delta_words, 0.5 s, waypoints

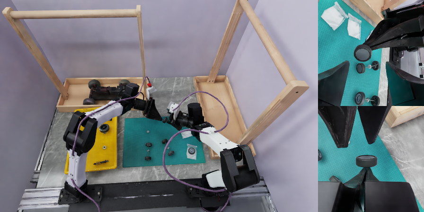R 59 850 483, -79 44 43, 43 -11 90, 1. L 7 821 499, 95 30 -9, 16 -72 -67, 65. Camera 972, 1 82 57, 100 -1 0

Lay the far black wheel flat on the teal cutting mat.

R right 0 close 1 L right 20 down 19 tipnear 1 ccw 1 open 1
